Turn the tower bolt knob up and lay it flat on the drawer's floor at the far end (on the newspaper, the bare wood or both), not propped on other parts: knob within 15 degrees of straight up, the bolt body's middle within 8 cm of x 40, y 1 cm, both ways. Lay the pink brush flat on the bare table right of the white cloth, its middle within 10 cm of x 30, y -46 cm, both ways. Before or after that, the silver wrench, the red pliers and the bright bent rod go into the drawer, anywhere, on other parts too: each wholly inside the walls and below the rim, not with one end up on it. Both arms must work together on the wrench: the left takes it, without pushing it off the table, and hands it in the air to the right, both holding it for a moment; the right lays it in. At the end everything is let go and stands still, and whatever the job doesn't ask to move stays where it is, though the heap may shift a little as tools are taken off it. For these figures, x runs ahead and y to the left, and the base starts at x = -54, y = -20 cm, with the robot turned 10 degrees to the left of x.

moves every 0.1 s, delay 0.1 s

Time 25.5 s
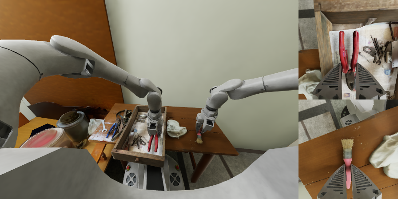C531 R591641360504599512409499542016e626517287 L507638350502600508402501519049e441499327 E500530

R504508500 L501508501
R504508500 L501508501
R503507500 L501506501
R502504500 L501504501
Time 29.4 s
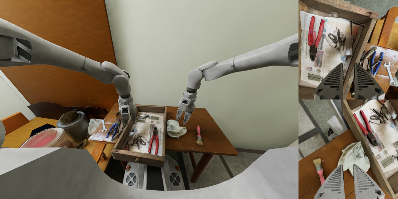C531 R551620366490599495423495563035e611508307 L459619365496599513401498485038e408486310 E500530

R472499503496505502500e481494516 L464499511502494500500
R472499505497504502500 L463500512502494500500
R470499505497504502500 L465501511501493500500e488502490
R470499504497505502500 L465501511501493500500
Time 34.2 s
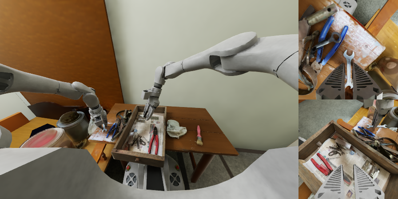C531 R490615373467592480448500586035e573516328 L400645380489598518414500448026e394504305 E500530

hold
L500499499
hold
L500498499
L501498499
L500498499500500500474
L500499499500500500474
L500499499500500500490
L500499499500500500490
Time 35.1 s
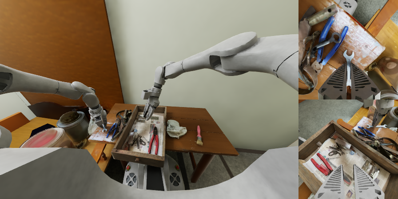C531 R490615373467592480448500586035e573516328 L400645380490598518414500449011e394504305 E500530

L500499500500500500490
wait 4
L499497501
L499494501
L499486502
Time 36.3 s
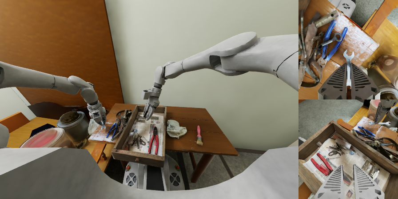C531 R490615373467592480448500586035e573516328 L401635380490598518411499454011e392499301 E500530

L523475495500515499490
L527477494500517499490
L529477494501518499490
L530478494500518499490
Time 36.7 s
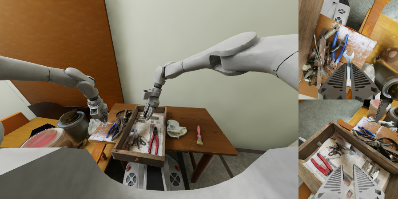C531 R490615373467592480448500586035e573516328 L409626378494598520404499473011e392495298 E500530

L531480495500518499490
L532486495500519500490e500496498
L534491493500519500490e500499500
L534501488499519499490
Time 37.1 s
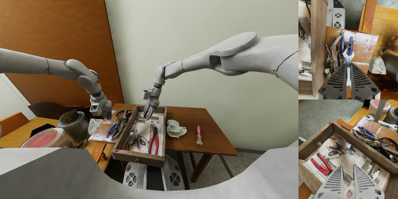C531 R490615373467592480448500586035e573516328 L423619376500598521400499503011e392491297 E500530

L535503489499519499490
L537502490499519500490
L537502489499519500490
L537503489499520500490
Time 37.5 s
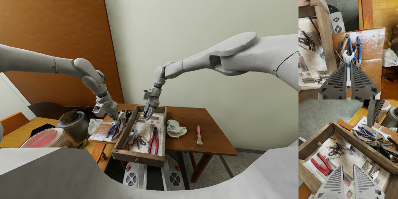C531 R490615373467592480448500586035e573516328 L437619373506598521404499530011e394490300 E500530

L536503489499520500490
L536503489498519499490
L536503488498519500490
L535503488499519500490
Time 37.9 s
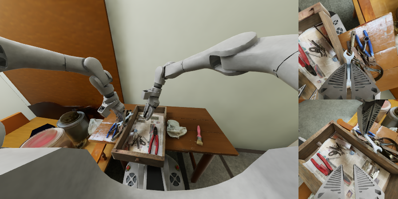C531 R490615373467592480448500586035e573516328 L451619370511598518416499555011e399489304 E500530

L536503488499519500490e512502513
L533504489499518500490
L527505488498515500490
L522503490498512500490
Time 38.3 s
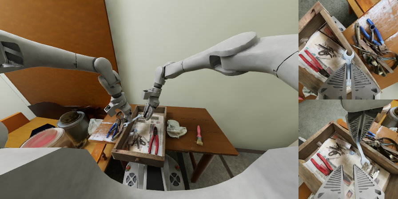C531 R490615373467592480448500586035e573516328 L464619367515598515432499574011e403489308 E500530

L513502494499507500490
L511502494499505500490
L512502494499506500490
L512502494499506500490
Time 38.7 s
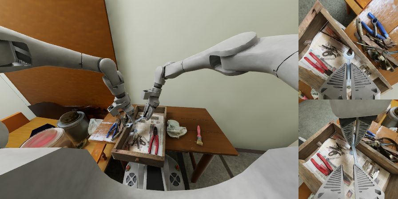C531 R490615373467592480448500586035e573516328 L469619366516598513440499580011e406489310 E500530

L510502495499505500490
L509501495499505500490
L509501495499504500490
L508501496499504500490
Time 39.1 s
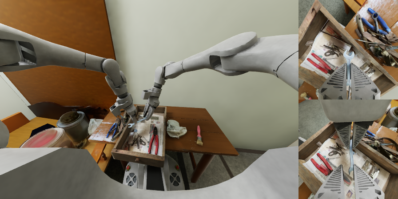C531 R490615373467592480448500586035e573516328 L472619365517598512445499583011e408489312 E500530

L508501496499504500490
L506501496e506495501
L503501497e504495500
L503499500
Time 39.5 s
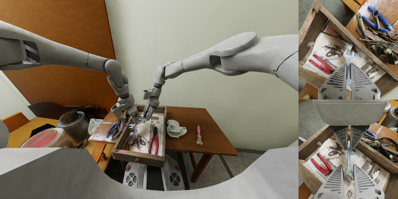C531 R490615373467592480448500586035e573516328 L474620364516598511448499585011e410488312 E500530

L503499499
L502500499
hold
hold
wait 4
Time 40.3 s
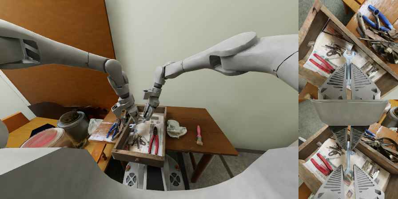C531 R490615373467592480448500586035e573516328 L474620364517598511448500585011e410487312 E500530

R499503500
R497506499
R495510499500501501500
R495511499
R497509497
R497508497
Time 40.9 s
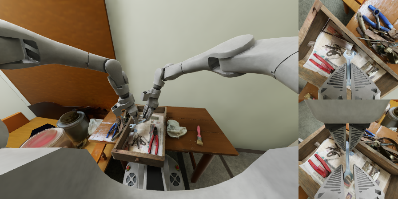C531 R488618373466592480449500586035e573518328 L474620364517598511448500585011e410487312 E500530

R497508498
R497509498
R498508499
R499506499
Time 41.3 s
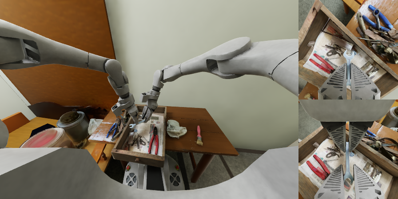C531 R486620372466592480449500586035e572519328 L474620364517598511448500585011e410487312 E500530

R500504500500500501465
R501503501500500501465
R501502500500500500487e499496500
R501502500500500500489e499495500
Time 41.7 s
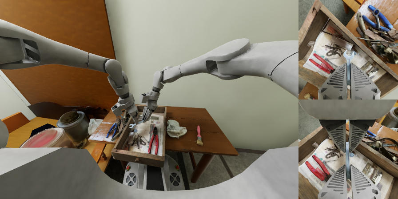C531 R486621372464591479450500586013e572520328 L474620364517598510448500585011e410487312 E500530

R502500502501499500489
R502500502501499500489
R502500501
hold
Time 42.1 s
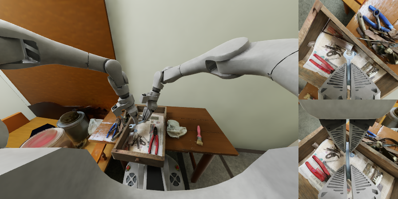C531 R486621372465591480449500586013e572519328 L474620364517598510448500585011e410488312 E500530

hold
hold
hold
hold
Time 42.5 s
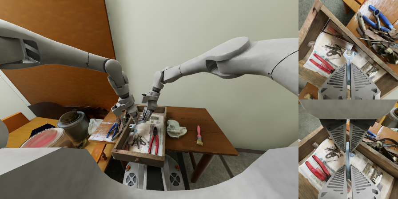C531 R486621372465591480449499586013e572519328 L474620364517598511448500585011e410487312 E500530

hold
L500500500500501500536
L500500500500501500536
L500500500500500500526
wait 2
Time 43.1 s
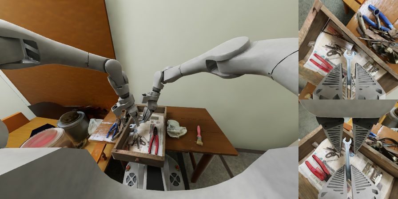C531 R486621372465591480449499586013e572518328 L474620364517598510448500585045e410487312 E500530

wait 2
R500502500 L499497500
R500503500 L498493499
R501506501500502500490 L497489496500498500500
R503508503500503499490 L497487493501495500500
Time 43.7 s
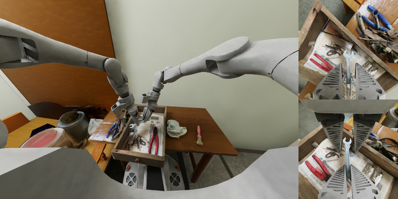C531 R486622373464591481449498586013e572519328 L474617363518598511447500585045e410486311 E500530

R507510503499504499490 L495490492502491501500
R508511505499505500490 L494494489502487502500
R511512507499508500490 L496499488502484502500
R512512508499509500490 L497501488503483501500
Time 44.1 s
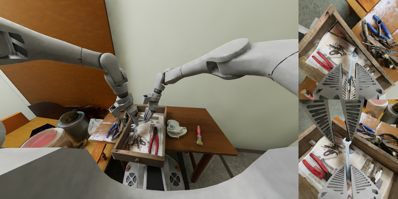C531 R490625376464592484455499589013e574520328 L473615358513598516432497574045e407484308 E500530

R514511508499510500490 L497502487503483501500
R514511509499510500490 L498502486503482502500
R515510509498510500490 L498502487503482502500
R515510509498511500490 L498502486503482501500
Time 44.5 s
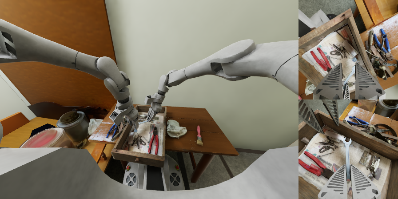C531 R495628380463592488466499594013e577520327 L471616353506597522417493556045e406483307 E500530

R515511509499511500490 L498503485503482501500
R514511508499510500490 L498503485502482502500
R512513507499508500490 L497504484502482502500
R511515506499507500490 L497506483502482502500
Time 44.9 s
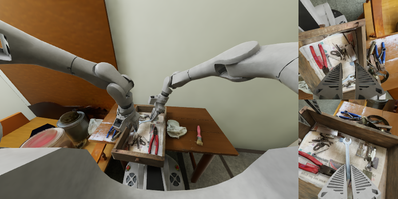C531 R501632384462592493479499598013e581521326 L470617348498596526406489532045e407483307 E500530

R508516504499506500490 L497506482501483501500
R506515503499505500490 L499505485501486501500e519490508
R504513501499503500490 L499504488501489501500e524484507
R503511500 L500500495502492501500
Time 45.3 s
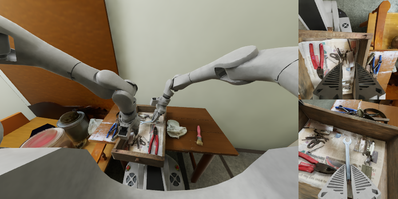C531 R505637387462592495485499599013e582524326 L469619341489596527401487507045e412483310 E500530

R501510499 L500500495502494501500
R499510499 L499501494501494501500e518489503
R499510499 L499503493500494501500e521486502
R499510499 L499500498502495501500
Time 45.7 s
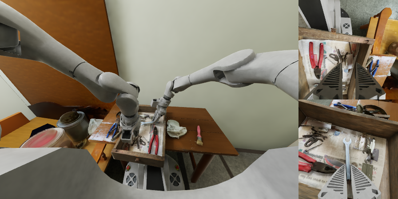C531 R505640387462592495486500599013e581527326 L469619339486595527401486497045e418479312 E500530

R500509499 L499501496501495501500
R500507498 L499501495500497500500e511493501
R500504498 L499502497e508493499
R500503498
